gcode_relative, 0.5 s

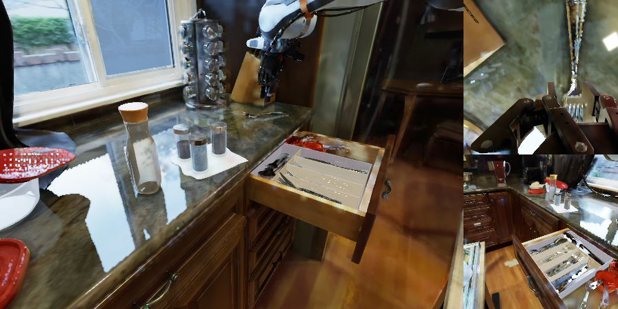R 758 -150 73, 11 -2 -99, -88 47 -10, 36. Camera 209 605 321, 61 -63 -47, -72 -69 0

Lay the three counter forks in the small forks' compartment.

G91 G1 X-6.4 Y-0.6 Z-31.8 A0.1 B1.6 C1.6 S36.2
